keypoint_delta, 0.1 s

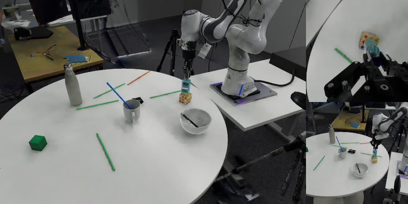R 193 604 1113, 5 100 -1, -40 1 -92, 23. Camera 772, 0 57 82, 100 0 0

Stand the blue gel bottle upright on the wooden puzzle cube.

R502502500491500479509499521
